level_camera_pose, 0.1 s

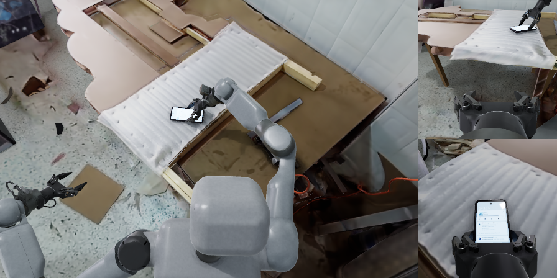R -102 1093 759, -61 79 9, 8 -5 100, 82. L -553 1053 397, 43 58 69, 85 0 -52, 89. Camera 1184, 1 87 49, 100 -1 0
R474773440439579509508495600082 L362763349543558569585500448089

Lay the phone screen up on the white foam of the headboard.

R475774440440579508508496600040
